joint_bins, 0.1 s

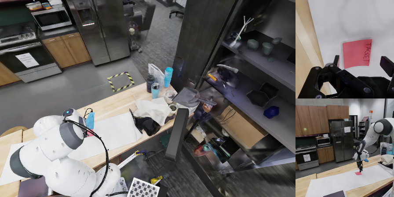R joints 6 13 -10 -142 5 156 -72, 477 -42 64, 2 0 -100, -88 47 -1, 82. Camera -149 -203 1116, 45 -35 -82, -62 -78 0

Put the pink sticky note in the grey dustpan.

128 130 128 129 129 129 127 254
